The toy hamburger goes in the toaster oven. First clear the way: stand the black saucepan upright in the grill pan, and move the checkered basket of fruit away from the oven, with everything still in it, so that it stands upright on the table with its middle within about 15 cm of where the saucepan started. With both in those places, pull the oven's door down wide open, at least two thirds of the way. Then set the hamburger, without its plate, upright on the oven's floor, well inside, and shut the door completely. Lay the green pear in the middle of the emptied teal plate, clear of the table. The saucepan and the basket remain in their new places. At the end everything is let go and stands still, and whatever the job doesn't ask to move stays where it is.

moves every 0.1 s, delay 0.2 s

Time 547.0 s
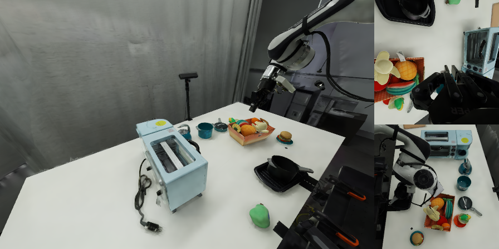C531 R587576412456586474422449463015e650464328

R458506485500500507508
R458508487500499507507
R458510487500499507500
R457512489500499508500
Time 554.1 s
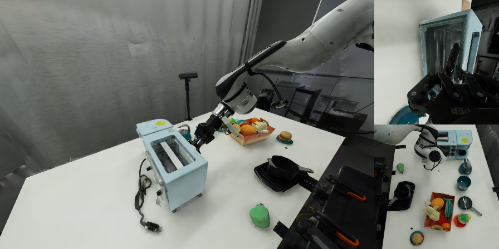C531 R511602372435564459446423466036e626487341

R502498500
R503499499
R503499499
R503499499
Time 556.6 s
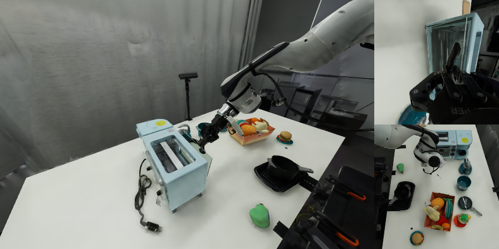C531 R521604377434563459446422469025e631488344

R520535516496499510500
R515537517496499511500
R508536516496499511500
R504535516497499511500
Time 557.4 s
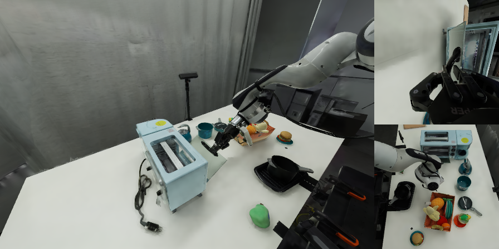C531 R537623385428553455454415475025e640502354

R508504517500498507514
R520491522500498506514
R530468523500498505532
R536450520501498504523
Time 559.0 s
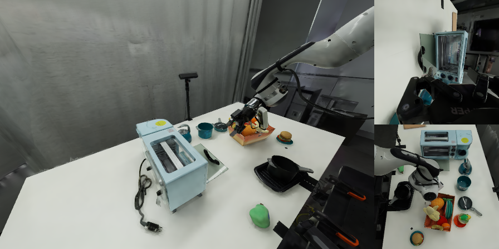C531 R555597394425548454459412476089e652486348

hold
R498501500
R498502501
R498502501
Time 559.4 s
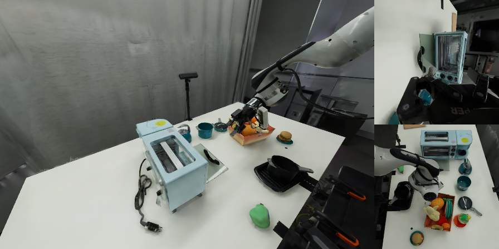C531 R555597393425547453460412475089e653486348

R499501502
R499500503
R499499504
R499499503
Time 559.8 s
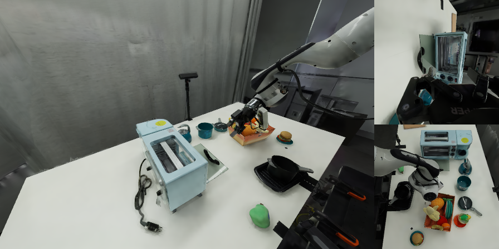C531 R555597393425547453460412476089e653486349

R499499502
hold
hold
hold
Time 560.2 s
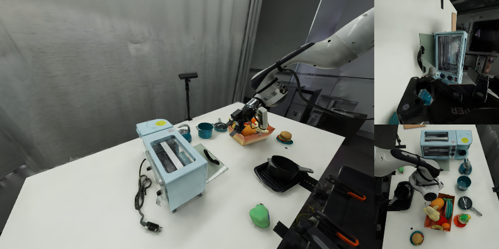C531 R555597394425547453460412476089e653486349

hold
R512494506
R524488512499501499500
R535483519498502499500
R533484517498502499500
R538485514494506498500
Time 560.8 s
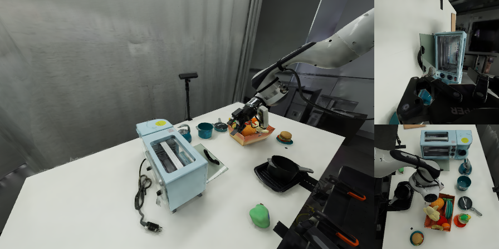C531 R560594397424546453460411478089e656486349

R540487511490509496500
R530490506492507496500
R533489506491509496500
R535488506489511496500
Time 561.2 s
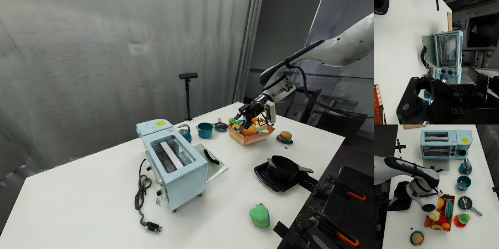C531 R570592402422543454458410487089e660486349

R527489504491509497500
R532487505490510497500
R535486506488512497500
R526487504491510498500
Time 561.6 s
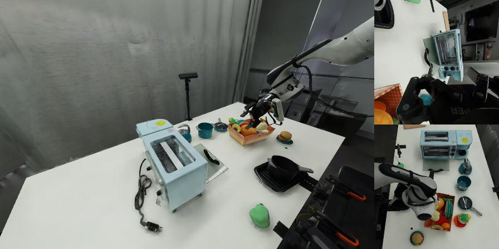C531 R581591405420541456453412501089e665485348

R530486506490512498500
R534485507488513497500
R526487504491511498500
R530486505490512497500
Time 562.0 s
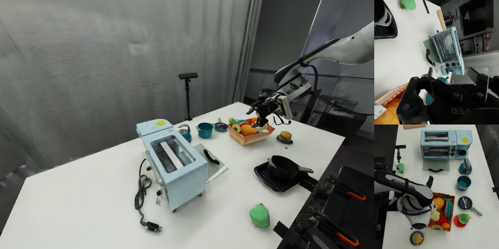C531 R590589408417539459452414516089e669485348

R533485506488513497500
R525487503491510498500
R529486505490512498500
R533486507488513497500
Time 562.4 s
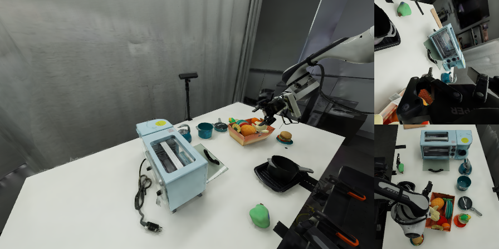C531 R599587411415537462451417528089e672484347

R525487505491511498500
R529487507490512498500
R532487509488513497500
R538489511486515497500
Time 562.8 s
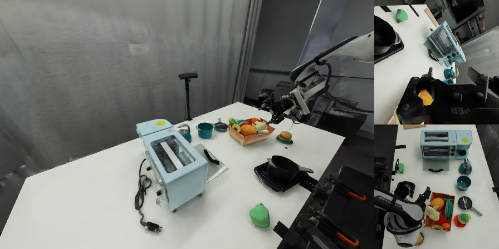C531 R608586413413536466452422541089e675483345

R543490514485516497500
R544493515485517497500
R544495516484517497500
R542499517484517497500
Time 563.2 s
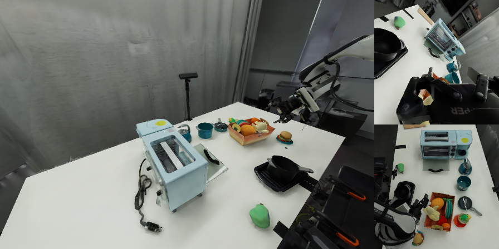C531 R623586416410536473456434561089e680483344

R541502518484517498500
R539507519485517498500
R539511520485516499500
R538515520485516499500
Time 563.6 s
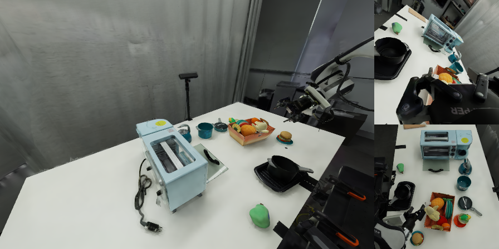C531 R637587420409537481463448577089e684484344

R538518520486515499500
R537519520486515499500
R536521520487514500500
R535523521488514500500
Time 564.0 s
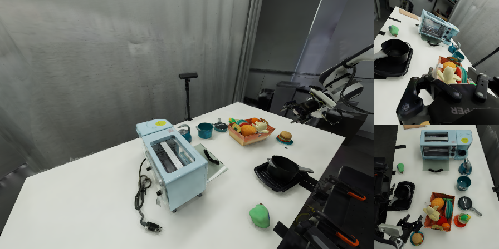C531 R649594424408538488473462588089e688489345

R535525521488513500500
R534527521489513500500
R534528521489512500500
R533529520490512500500
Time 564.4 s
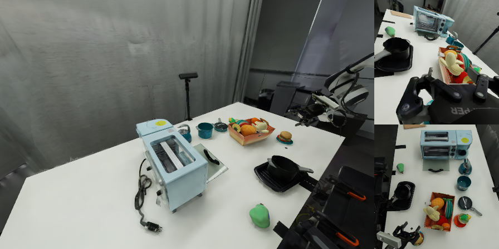C531 R660602427408540493482475595089e692496347

R533531520490512500500
R532532520490512500500
R531532520490512500500
R521522517494509500500
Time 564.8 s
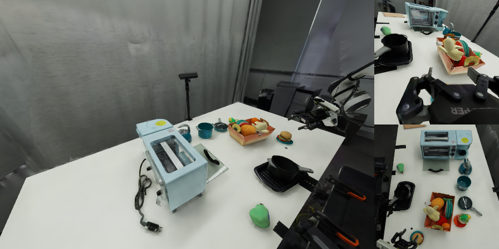C531 R669611430409541498491485598089e695503348

R518521516495508500500
R516518516495507500500
R516518516495507500500
R515516515496507500500
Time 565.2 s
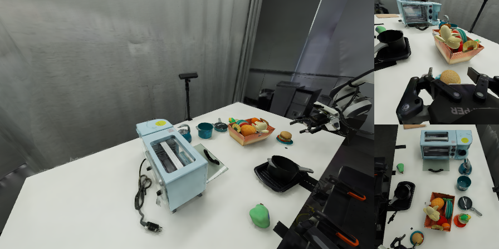C531 R676619432410543501497493600089e697512350

R513514513497506501500
R511511511498505501500
R509508511499505501500
R506505509499504501500
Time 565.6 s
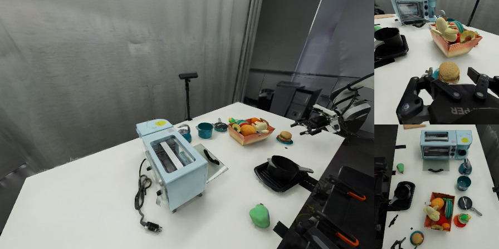C531 R680624434410544502502498600089e699517350

R505504509499504501500
R505504509499503501500
R506504509499504501500
R506504508500503501500
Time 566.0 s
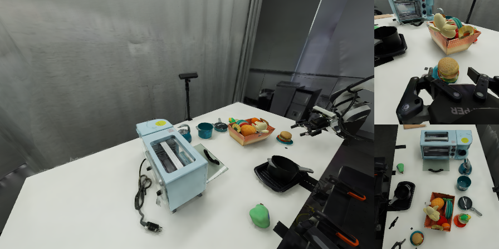C531 R681626435410545503503500600089e699520350

R504503507500503501500
R502501507
R501499506
R501498506
